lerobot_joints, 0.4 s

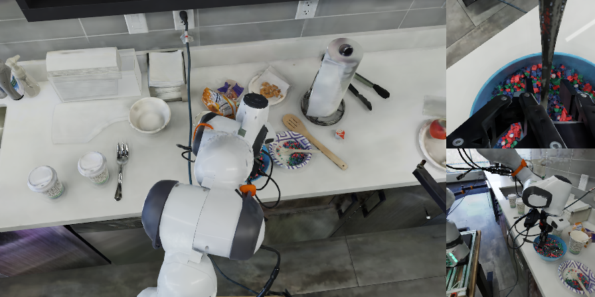R joints -16 13 -1 -128 3 132 8, 481 -140 67, -16 8 -98, 47 88 0, 34. Camera -56 -68 1268, 46 -1 -89, 0 -100 1
{"j1.pos": -16.0, "j2.pos": 12.8, "j3.pos": -1.1, "j4.pos": -127.6, "j5.pos": 3.2, "j6.pos": 131.8, "j7.pos": 8.2, "grip.pos": 39}

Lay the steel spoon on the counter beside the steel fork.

{"j1.pos": -15.9, "j2.pos": 12.3, "j3.pos": -1.1, "j4.pos": -129.2, "j5.pos": 3.1, "j6.pos": 134.1, "j7.pos": 7.7, "grip.pos": 0}
